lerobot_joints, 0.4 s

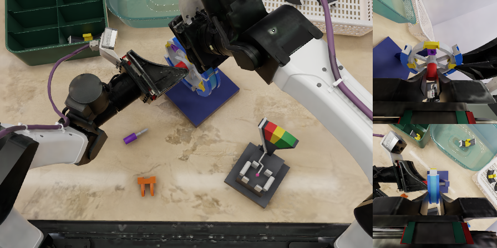R joints 39 103 103 -48 -2 -4, 357 -10 235, 50 45 -74, 68 -73 1, 30. L joints -26 102 34 68 23 -71, 351 24 160, 65 -76 -2, -22 -21 95, 24. Camera -2 -2 848, 33 1 -94, 1 -100 -1
{"right_j1.pos": 39.1, "right_j2.pos": 102.5, "right_j3.pos": 103.4, "right_j4.pos": -48.1, "right_j5.pos": -1.8, "right_j6.pos": -3.6, "right_grip.pos": 35, "left_j1.pos": -26.1, "left_j2.pos": 101.8, "left_j3.pos": 33.7, "left_j4.pos": 67.7, "left_j5.pos": 23.2, "left_j6.pos": -71.4, "left_grip.pos": 28}

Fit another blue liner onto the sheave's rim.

{"right_j1.pos": 39.1, "right_j2.pos": 102.5, "right_j3.pos": 103.4, "right_j4.pos": -48.1, "right_j5.pos": -1.8, "right_j6.pos": -3.6, "right_grip.pos": 19, "left_j1.pos": -26.3, "left_j2.pos": 102.9, "left_j3.pos": 33.2, "left_j4.pos": 70.0, "left_j5.pos": 21.8, "left_j6.pos": -72.4, "left_grip.pos": 10}
